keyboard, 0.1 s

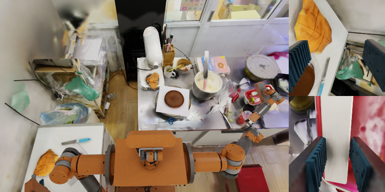R 933 1197 683, 34 82 46, 33 35 -88, 24. L -645 1158 46, -53 55 65, -35 -84 42, 60. Camera 1368, 1 88 48, 100 -1 0

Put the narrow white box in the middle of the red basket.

R> f1 x11 L> x1
